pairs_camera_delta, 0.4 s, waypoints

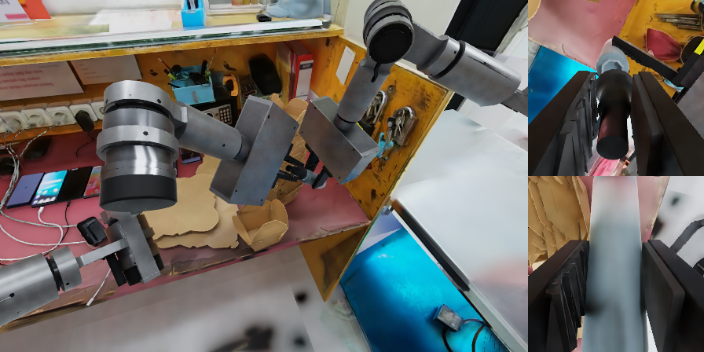R 114 1 521, -14 56 82, 48 76 -44, 29. L 53 -12 438, 53 15 83, 41 -91 -10, 19. Base. Head 0 45. Camera 610, 1 -70 -71

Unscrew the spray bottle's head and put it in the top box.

R: position x=+6 y=-3 z=+51 rotation rx=+7.4 ry=-2.9 rz=-6.2 grip=-8 | L: rotation rx=+0.0 ry=+0.0 rz=-0.1 grip=-14 | base forward=+0 left=+0 turn_left=+0.0
